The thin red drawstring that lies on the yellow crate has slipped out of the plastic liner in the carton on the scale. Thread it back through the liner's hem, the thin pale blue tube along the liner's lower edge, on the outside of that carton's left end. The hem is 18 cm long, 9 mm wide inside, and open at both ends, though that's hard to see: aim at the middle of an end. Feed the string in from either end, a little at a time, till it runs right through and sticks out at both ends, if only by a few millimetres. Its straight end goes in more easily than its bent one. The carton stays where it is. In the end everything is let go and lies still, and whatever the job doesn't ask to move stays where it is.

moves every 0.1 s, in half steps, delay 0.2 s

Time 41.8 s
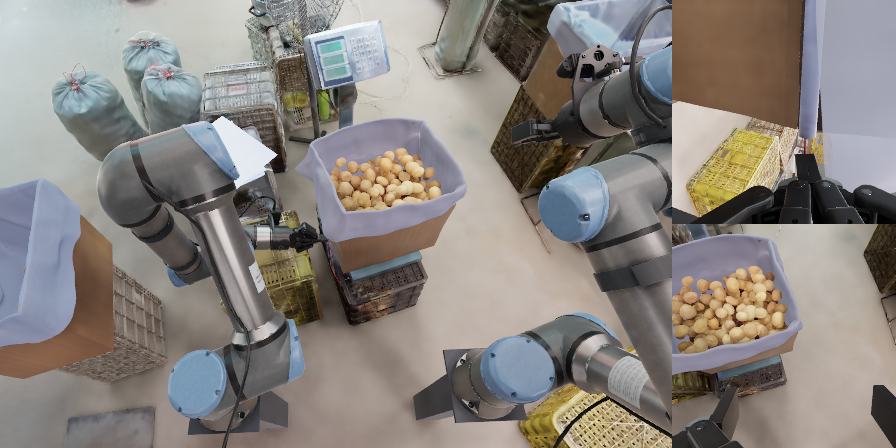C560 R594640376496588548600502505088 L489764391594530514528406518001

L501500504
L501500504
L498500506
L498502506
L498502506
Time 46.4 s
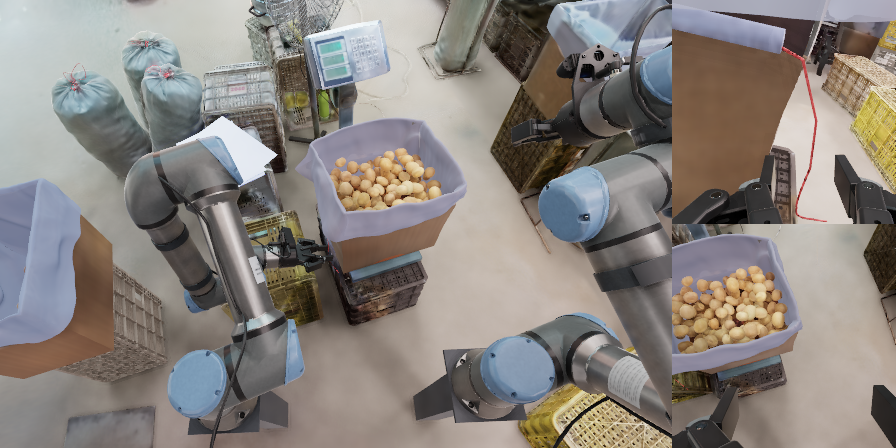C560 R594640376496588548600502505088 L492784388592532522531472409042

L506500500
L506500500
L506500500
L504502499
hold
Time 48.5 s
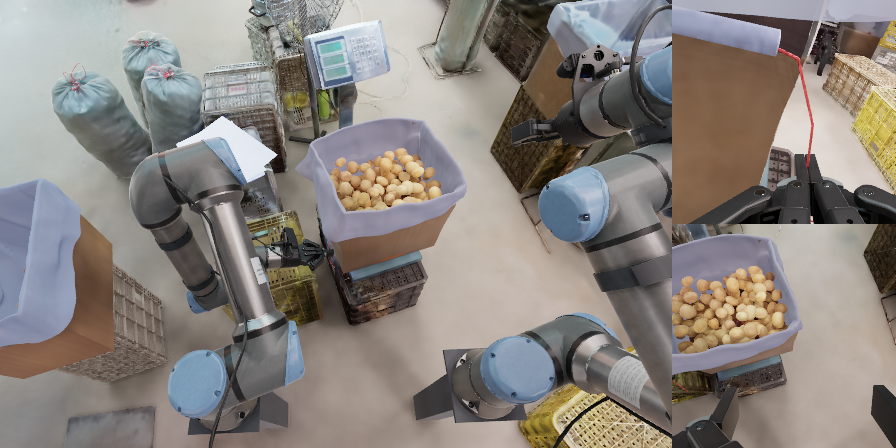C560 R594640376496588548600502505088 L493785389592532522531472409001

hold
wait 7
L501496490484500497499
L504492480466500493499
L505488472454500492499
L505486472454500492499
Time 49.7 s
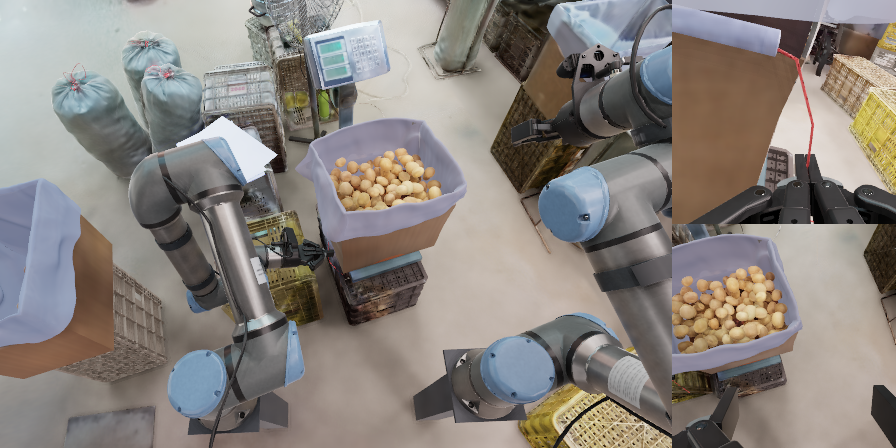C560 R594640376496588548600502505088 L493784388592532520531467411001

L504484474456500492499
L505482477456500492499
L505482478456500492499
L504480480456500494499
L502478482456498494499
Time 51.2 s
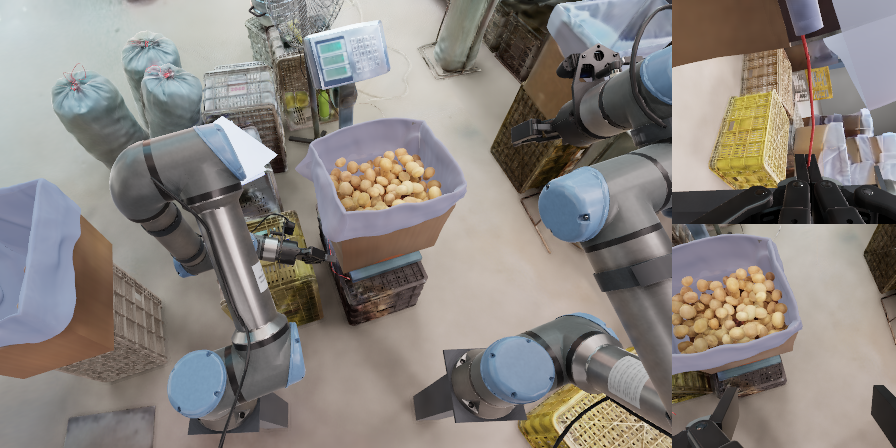C560 R594640376496588548600502505088 L496769375598520492519403483001

L496482524470500495499
L495486528466498495499
L496488526462498494499
L497494516472500495499
L497498516489500496499
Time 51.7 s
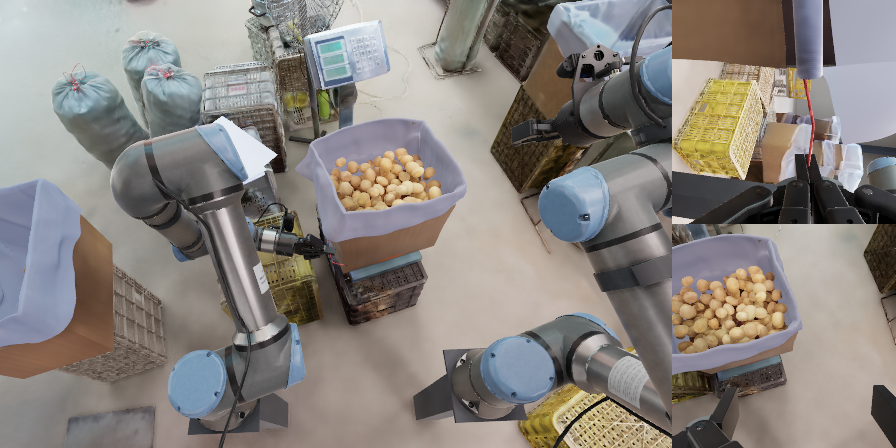C560 R594640376496588548600502505088 L495764380598514488515401508001

L497504516
L496504520
L496504518
L497504516
L497504516
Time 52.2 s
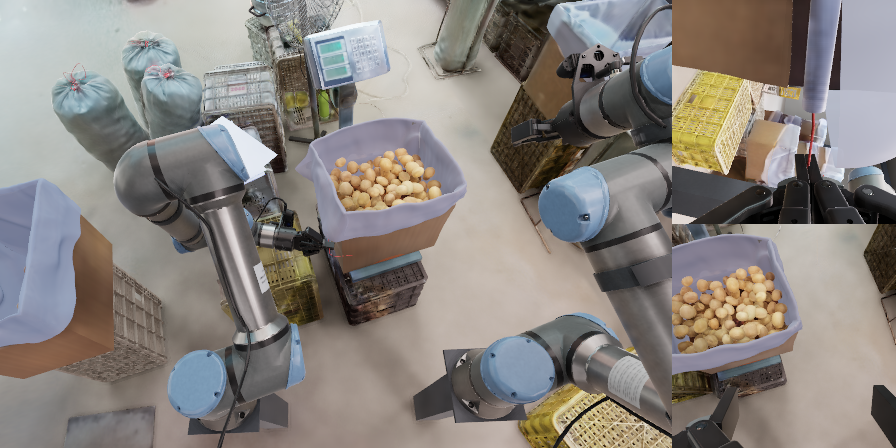C560 R594640376496588548600502505088 L494763384599511488513402515001

L498504514
L498502512
L498504512
L498504512
L499504510
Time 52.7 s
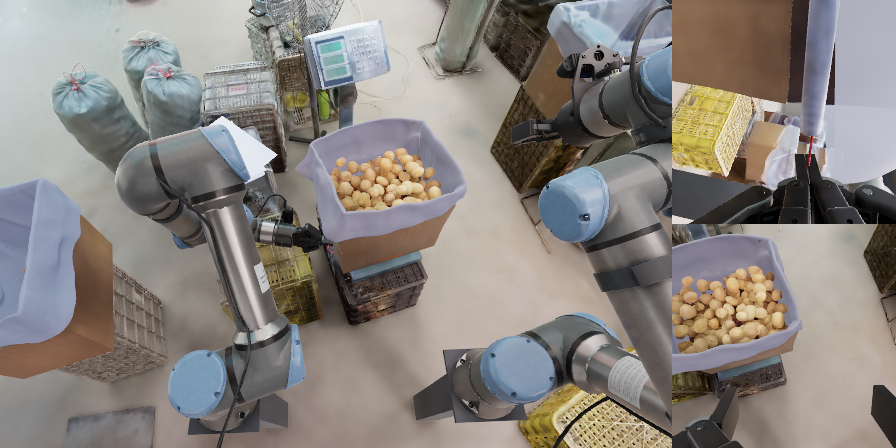C560 R594640376496588548600502505088 L494763387599511488513402515001

L499502508
L499504508
L498504506
L498504506
L499502504
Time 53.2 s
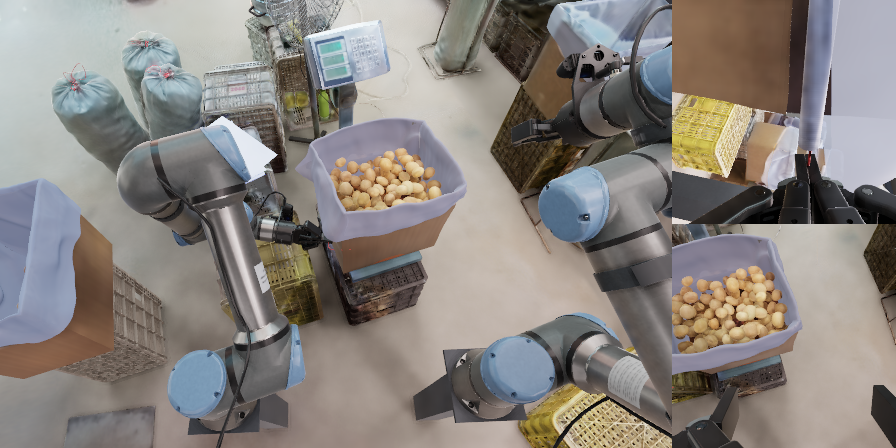C560 R594640376496588548600502505088 L494764390599511488513402515001

L498502506
L499502504
L498504506
L500504506
L500504506
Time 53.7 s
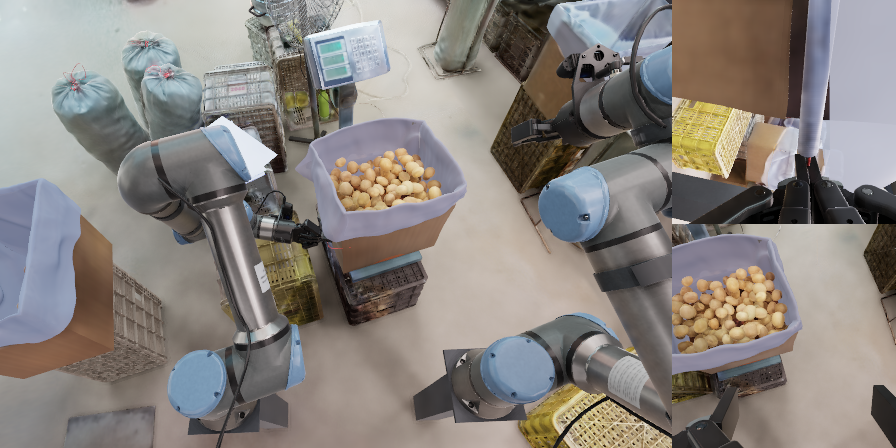C560 R594640376496588548600502505088 L493764391599511488513402515001

L501502504
L499502504
L498502506
L498504506
L499504504
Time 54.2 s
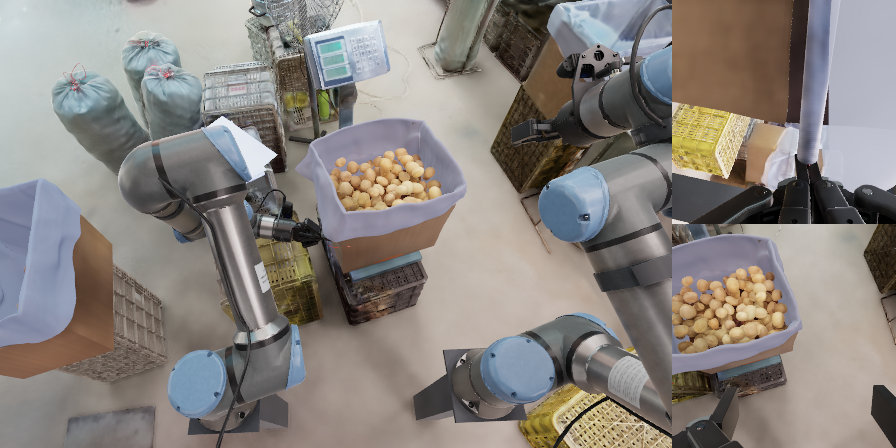C560 R594640376496588548600502505088 L493764392599511488513402515001

hold
hold
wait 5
L500504500514500502540
L500510500528502505540
L501512498540502507540
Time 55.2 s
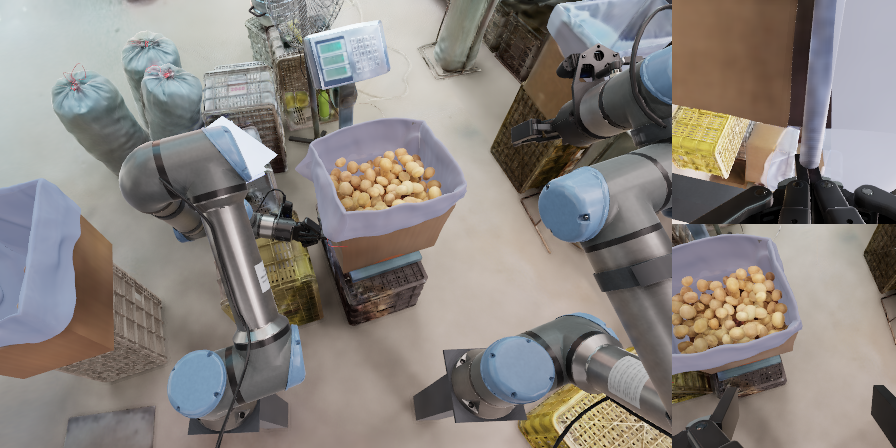C560 R594640376496588548600502505088 L493764393599511488513402515001

L501512498540502507528
L499510496540500507516
L499510497540500507500
L498504499526500504500
L497506501523500505500
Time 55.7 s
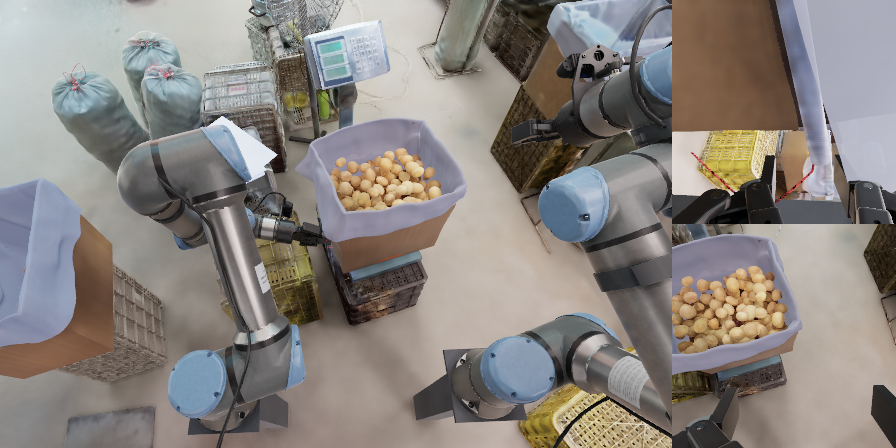C560 R594640376496588548600502505088 L493768392598519491518402487042

L497506501523500505500
L498506499526500504500
L498504499524500504500
L498504499522500503500
L498506499522500505500
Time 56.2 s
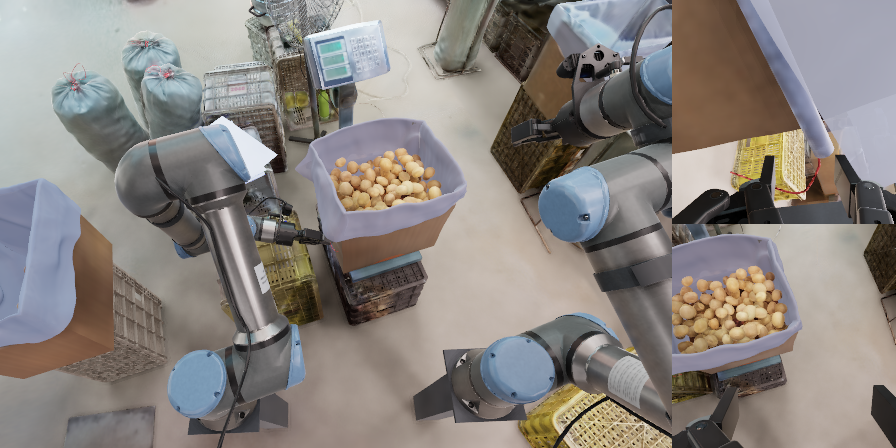C560 R594640376496588548600502505088 L493770392597524495521408468042

L498504499518502504500
L498504499518500504500
L498502499518500502500
L498502499516500501500
L498504499516500503500
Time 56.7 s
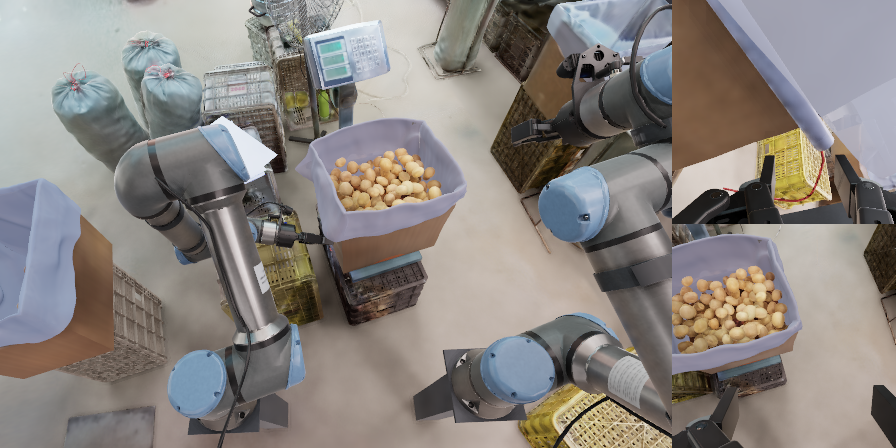C560 R594640376496588548600502505088 L493771391596527498523414455042

L499506497516500503500
L499506496516500503500
L499504497514500502500
L499504497514500502500
L499506497516500503500
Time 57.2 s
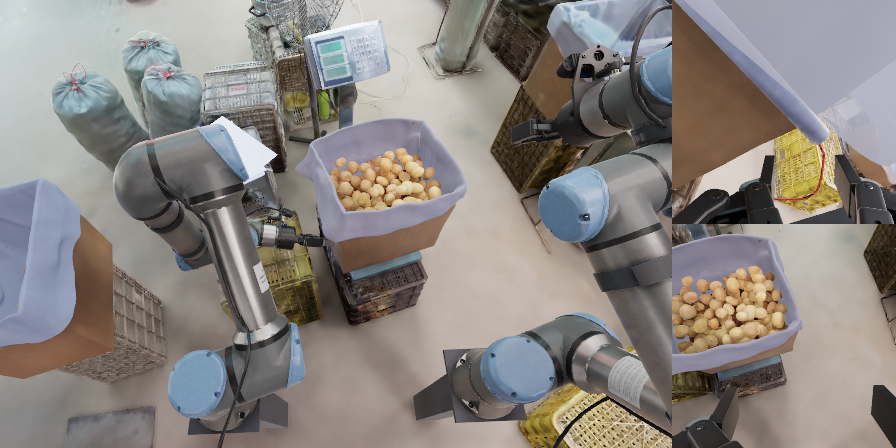C560 R594640376496588548600502505088 L493772391596529502525421444042

L499506497516500503500
L499504497512500502500
hold
hold
hold
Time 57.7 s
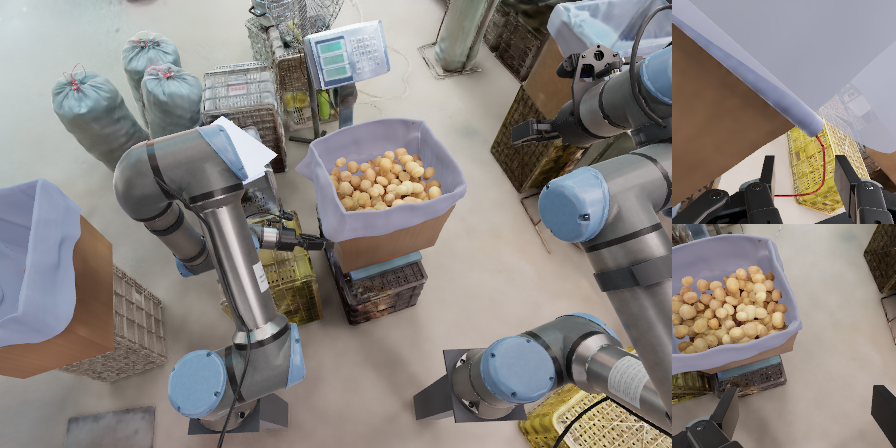C560 R594640376496588548600502505088 L493773391595530504526428436042

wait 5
L503504497516500503494
L504508495532500506494
L506512494544500508494
L506514496544500508500
L506510496528500505500
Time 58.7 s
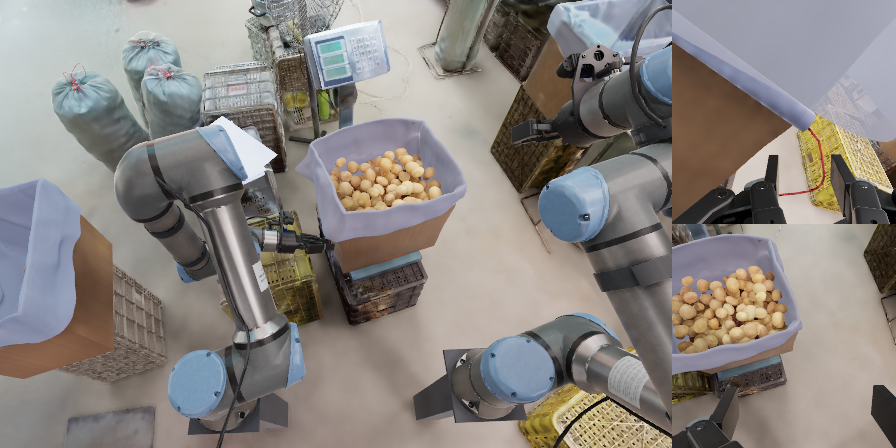C560 R594640376496588548600502505088 L493774390595532508528437427037

L503510497524500504500
L503510497524500504500
L503512497530500505500
L503508497518500504500
L503508499514500502500
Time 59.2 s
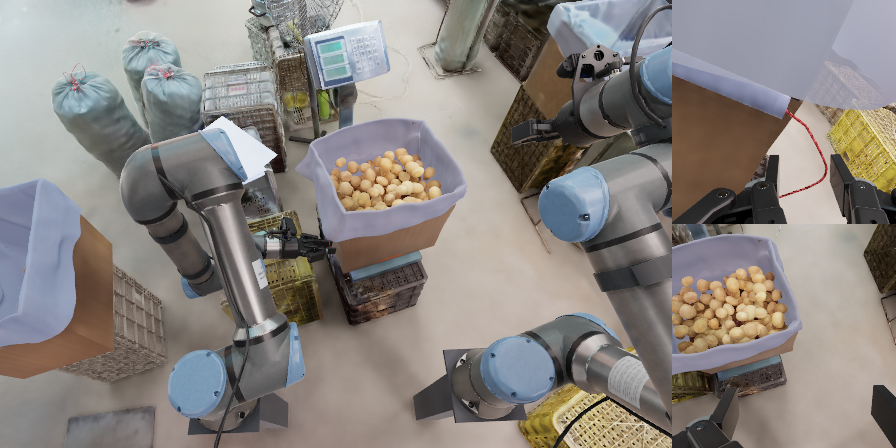C560 R594640376496588548600502505088 L494776389593532516530458414036

L503508499514500502500
L503510499518500504500
L503508499516500503500
L503508499514500502500
L503506499512500502500
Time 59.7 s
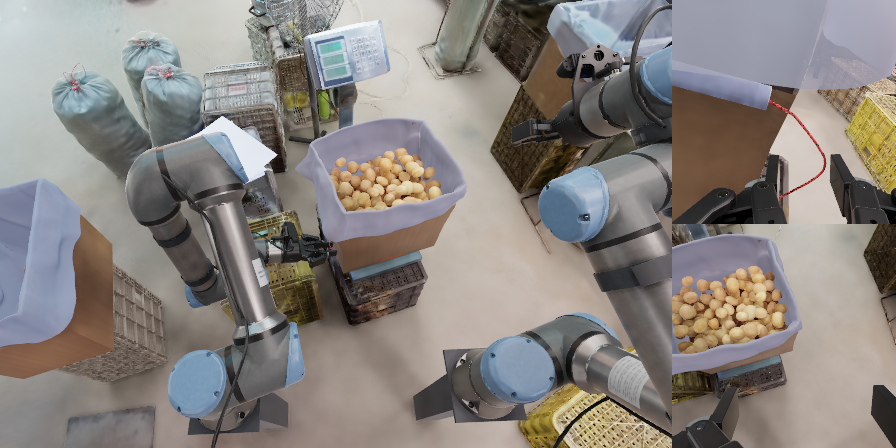C560 R594640376496588548600502505088 L495778389592532521531470410036

L500506500510500501500
L500506500510500501500
L500506500510500503500
L502504501510500503500
L503504499508500502500
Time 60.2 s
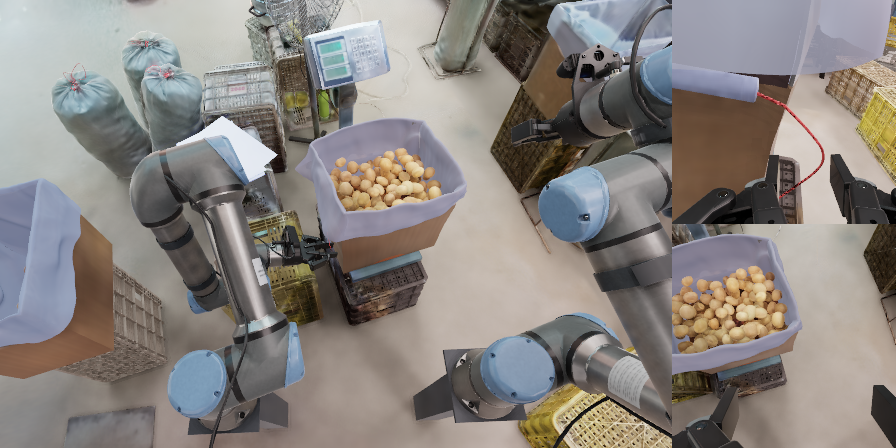C560 R594640376496588548600502505088 L495780389592532524531479407036

L503506499508500501500
L503506499508500501500
L502506501508500501500
L502506501508500502500
L500506500508500502500
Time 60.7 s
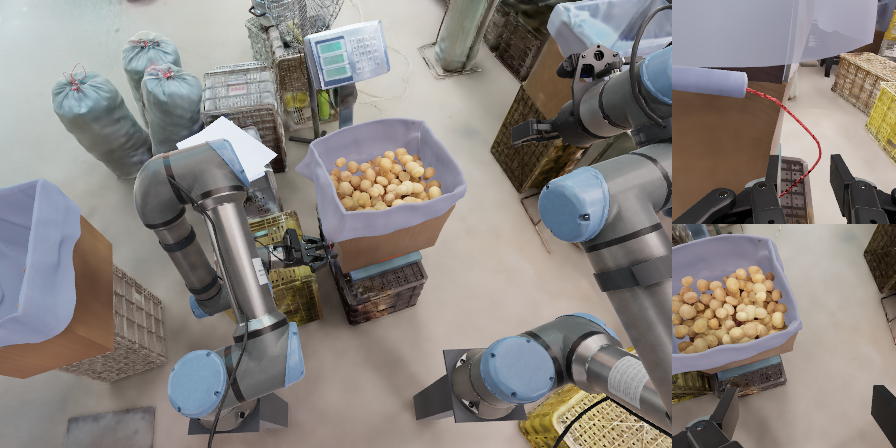C560 R594640376496588548600502505088 L495781389591531526531486406036

L500504500508500502500
hold
hold
hold
hold
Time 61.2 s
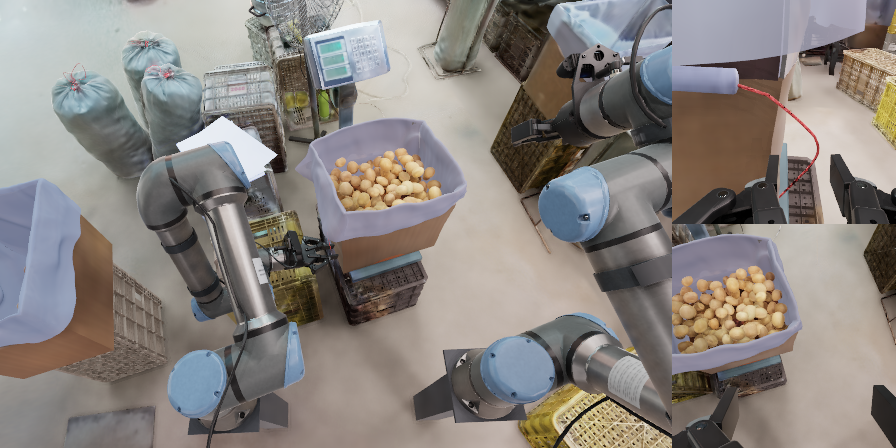C560 R594640376496588548600502505088 L495782389591531528532491406036

L501500503500500500464
L501500503500500500464
L501500503500502500464
L500502500500502500480
hold
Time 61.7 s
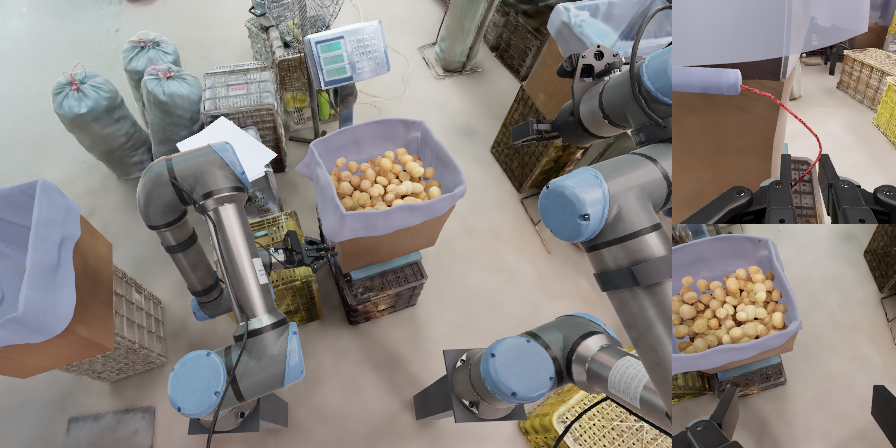C560 R594640376496588548600502505088 L495782389591531527532491406012

hold
hold
hold
hold
hold
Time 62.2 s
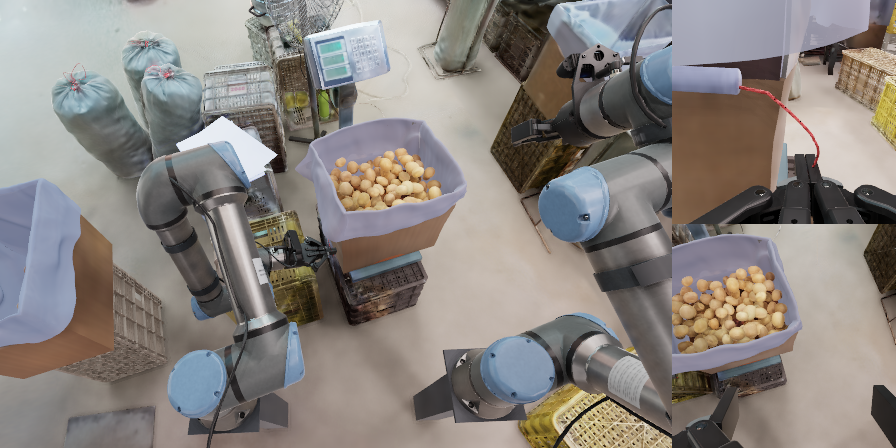C560 R594640376496588548600502505088 L495782389591531527531491405001

hold
hold
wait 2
L502496492484502497499
L503494484471504493499
L503490478459506491499
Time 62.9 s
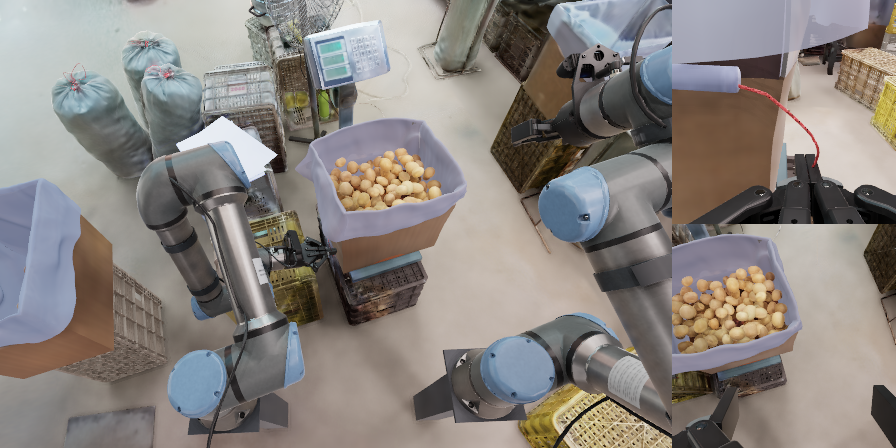C560 R594640376496588548600502505088 L496782389591531526531490405001

L504492476459508491499
L501488477458508493499
L502488480458508493499
L502486480458508493499
L502486480459508491499
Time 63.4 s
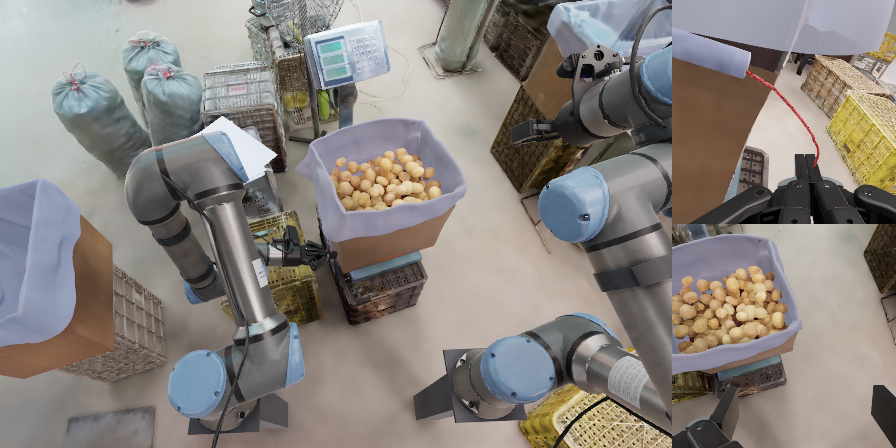C560 R594640376496588548600502505088 L496780384594531512525459412001

L500484479459508491499
L500482481458508493499
L501482484458508493499
L501480484458508493499
L500480485459506491499
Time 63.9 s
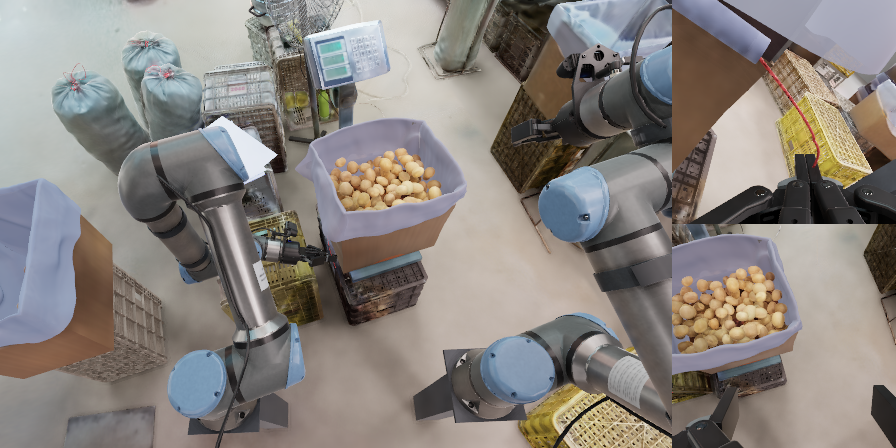C560 R594640376496588548600502505088 L496777379596526496516431429001

L498478487458508493499
L500480487456508492499
L500480487456508492499
L499478489461506492499
L498474493465506493499
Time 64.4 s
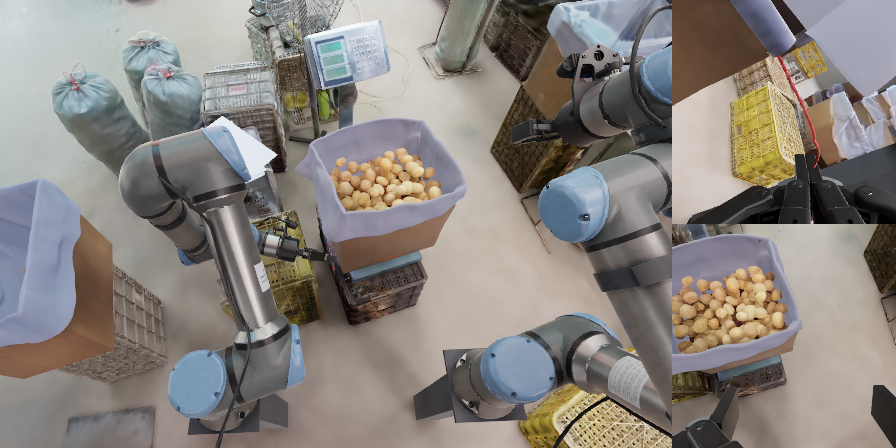C560 R594640376496588548600502505088 L496772376597517483507411455001

L497474501465506493499
L497476510464506495499
L496484518463506492499
L496488520465506493499
L495490522463506492499
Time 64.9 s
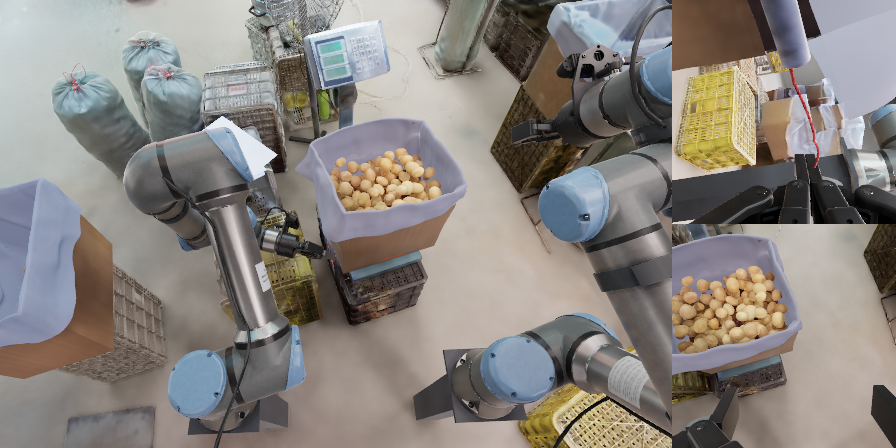C560 R594640376496588548600502505088 L495766377597505475501402483001

L493490521464508495499
L495496522476506496499
L496502520490502499499
L499504516
L499504516
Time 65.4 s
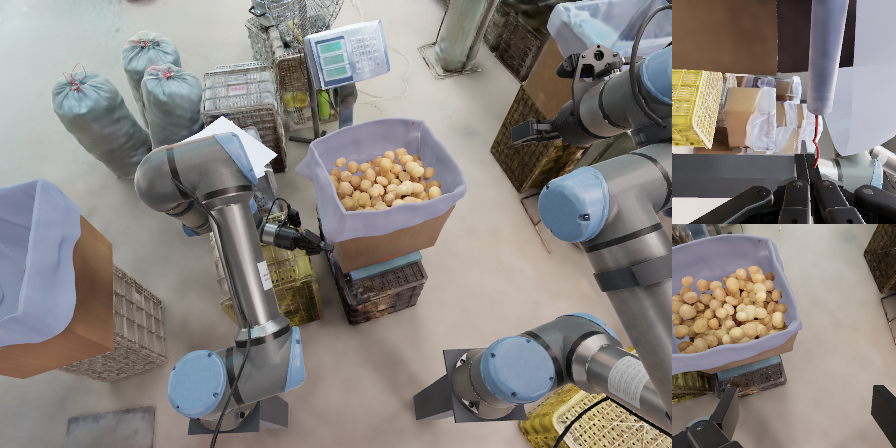C560 R594640376496588548600502505088 L494764382595494471496400507001

L499504516
L498504514
L498504512
L499504510
L499502510
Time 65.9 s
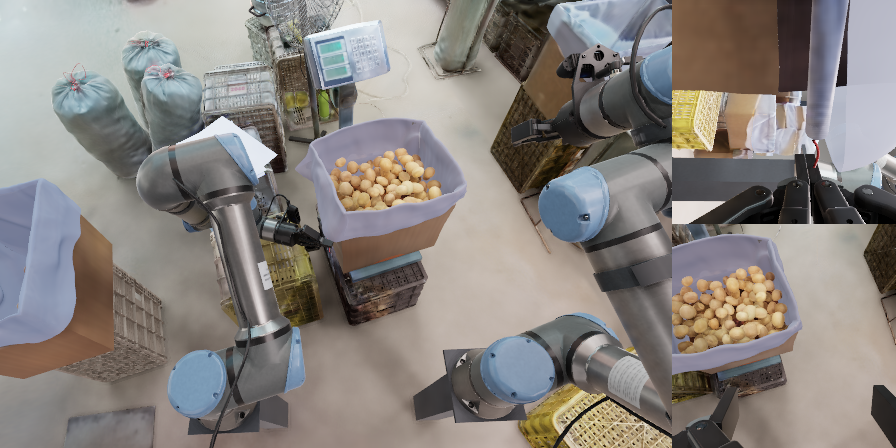C560 R594640376496588548600502505088 L493764386596494471496400507001

L499502510
L499502508
L499504508
L502504507
L500504506
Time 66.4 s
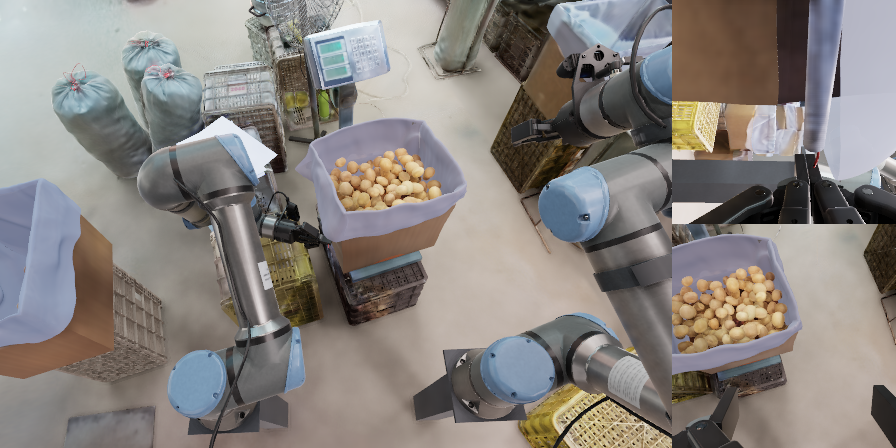C560 R594640376496588548600502505088 L493764388596494471496400507001

L501504504
L501504504
L501504504
L501502504
L499502504
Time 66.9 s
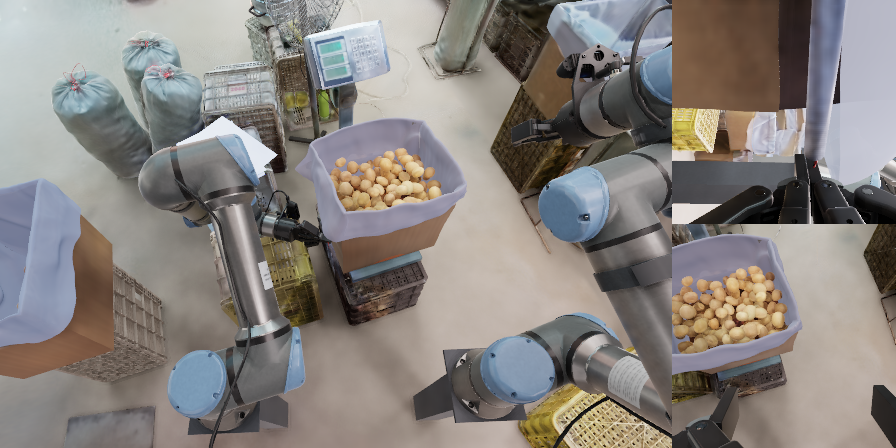C560 R594640376496588548600502505088 L492764390596494471496400507001

L501502504
L501504504
L501504504
L501504503
L501504503
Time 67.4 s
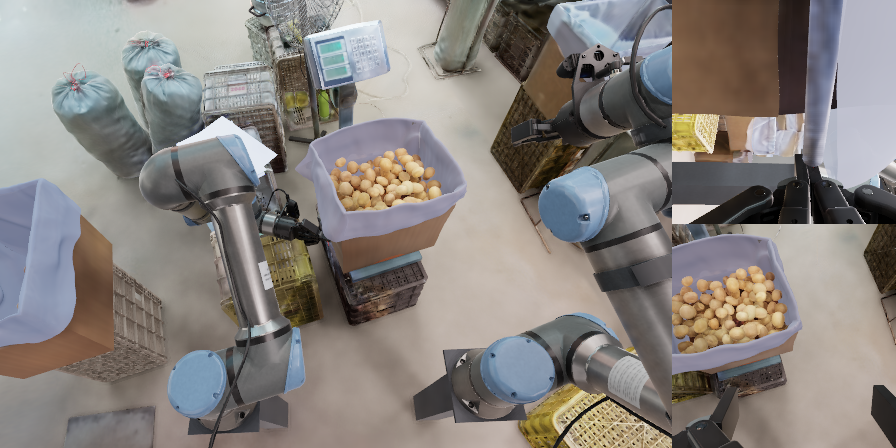C560 R594640376496588548600502505088 L492764391596494471496400507001

L501504504
L499504502
hold
hold
hold
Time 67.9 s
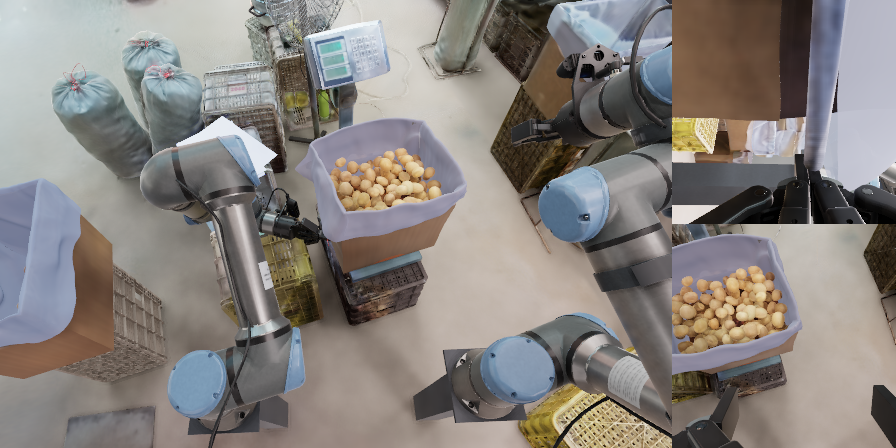C560 R594640376496588548600502505088 L492764392596494471496400507001

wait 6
L500502500500500500540
L500504500500500500540
L500504500500500500540
L499504502500500500540
L499504502500500500540
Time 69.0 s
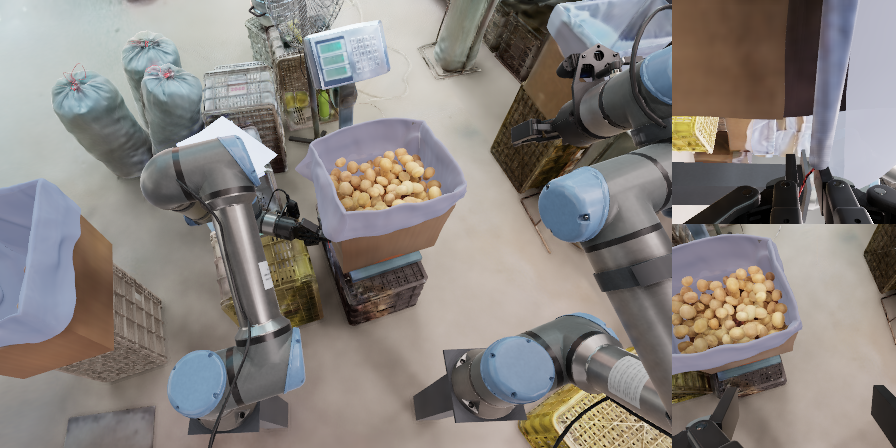C560 R594640376496588548600502505088 L492765392596494471496400507020

L499506502500500500531
L500504500500500500518
L499502502500500500505
hold
hold
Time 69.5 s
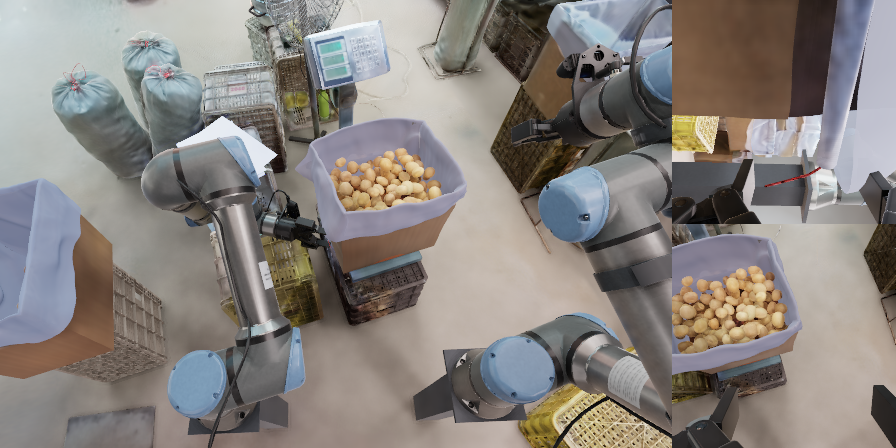C560 R594640376496588548600502505088 L492766391596494471496400508070

hold
L492500504502498501500
L475504511503494505500
L447508521502488513500
L419508531502482520500
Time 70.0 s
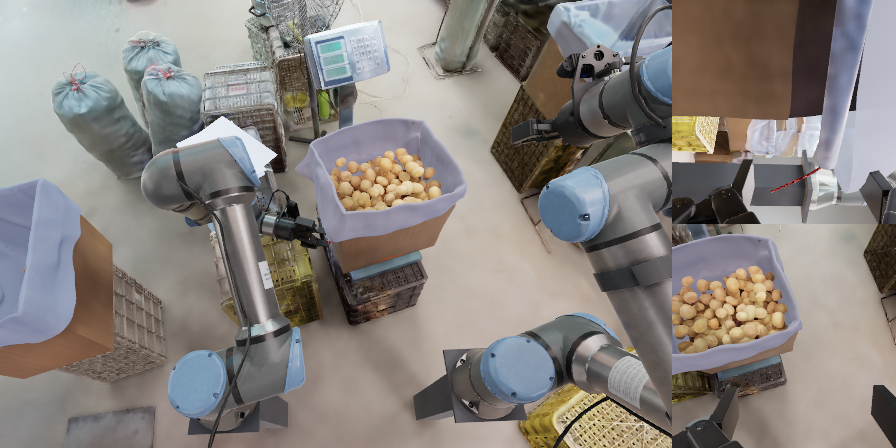C560 R594640376496588548600502505088 L491767392596494472496400507071

L395508538502476526500
L382508540503470528500
L374506539501466530500
L371502536499464529500
L376498532498466527500
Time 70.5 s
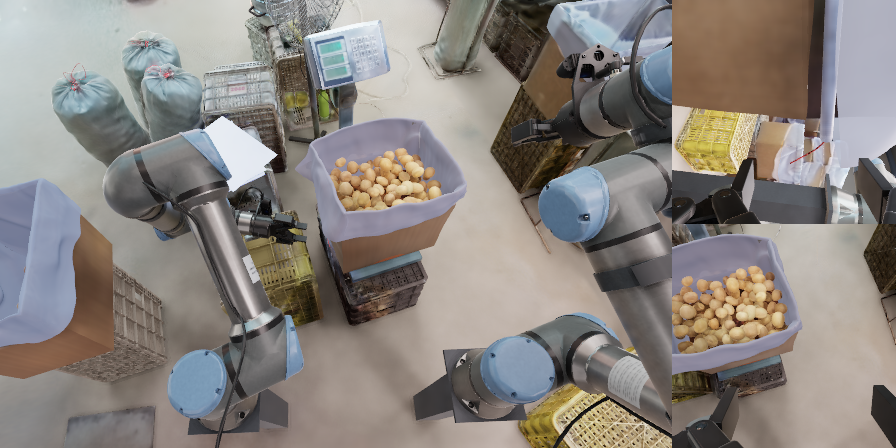C560 R594640376496588548600502505088 L471769399599512489512401507071

L390494523499468523500
L413494516501474517500
L444494509500484513500
L475496505500494506500
L494496500
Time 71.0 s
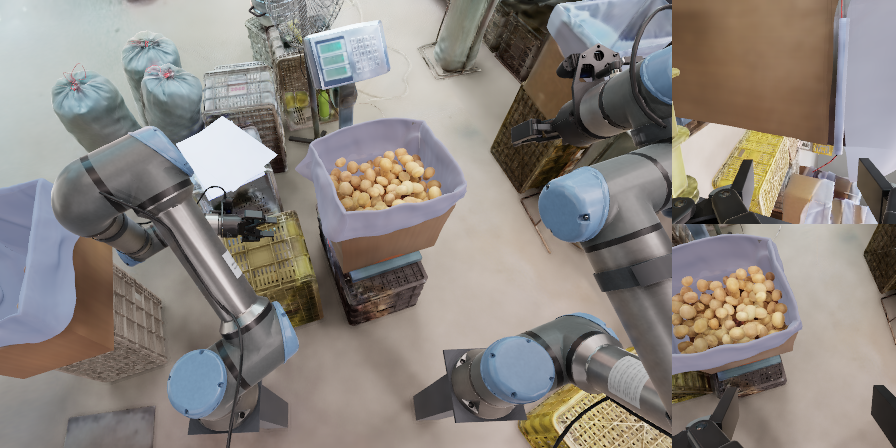C560 R594640376496588548600502505088 L447769405595529513528405513071

hold
hold
hold
hold
hold
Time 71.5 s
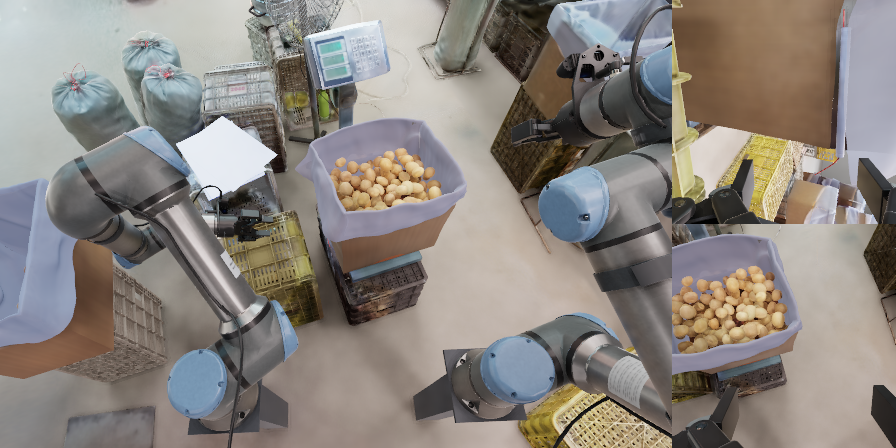C560 R594640376496588548600502505088 L445769405594531514529405513071

hold
hold
hold
hold
hold
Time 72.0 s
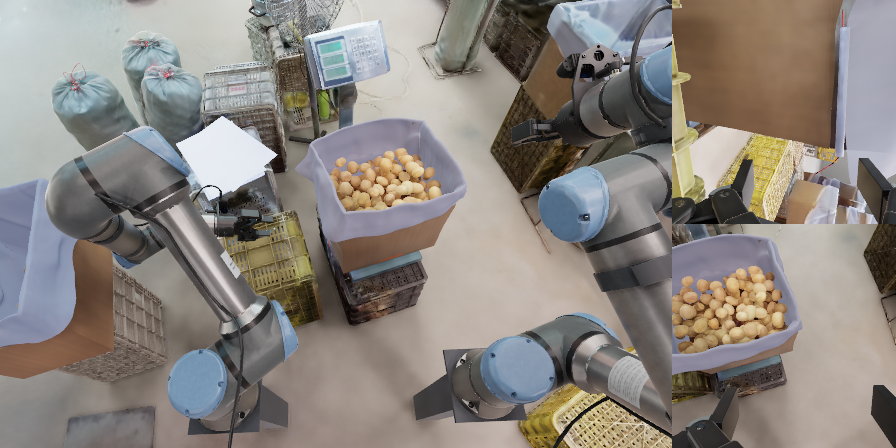C560 R594640376496588548600502505088 L445769405594531514529405513071

hold
hold
hold
hold
hold
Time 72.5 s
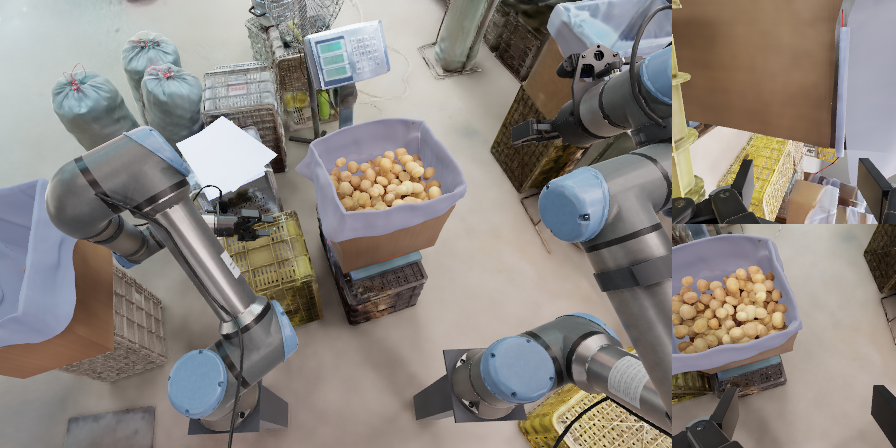C560 R594640376496588548600502505088 L445769405594531514529405513071

done
